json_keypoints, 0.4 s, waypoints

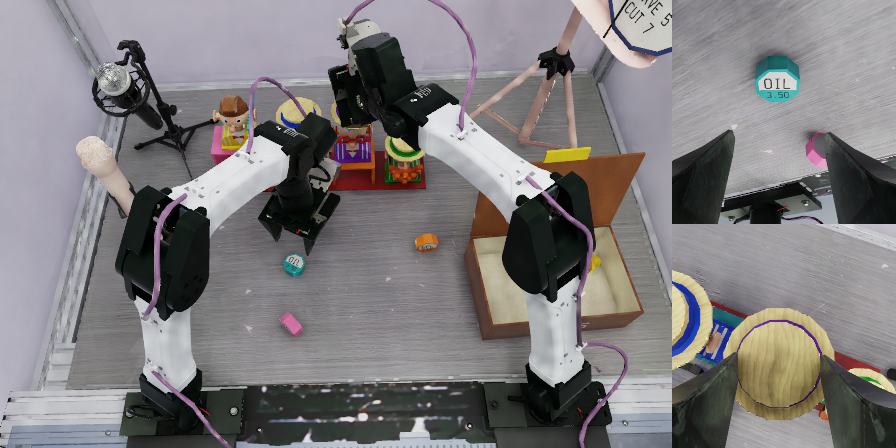R 492 -3 227, 78 33 -53, 38 -93 -1, 56. L 287 117 92, 2 -3 -100, -47 -88 2, 63. Camera -167 13 957, 49 3 -87, -2 -100 -4
{"right": {"points": [397.9, -42.6, 290.5, 477.5, 32.2, 227.9, 506.5, -38.6, 226.8]}, "left": {"points": [284.0, 120.6, 211.7, 267.2, 80.4, 92.5, 306.2, 153.2, 91.1]}}

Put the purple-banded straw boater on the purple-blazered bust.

{"right": {"points": [398.4, -41.7, 290.9, 487.0, 14.0, 229.5, 500.3, -19.0, 229.1]}, "left": {"points": [280.0, 121.6, 192.9, 259.0, 85.8, 72.7, 299.2, 159.4, 73.0]}}
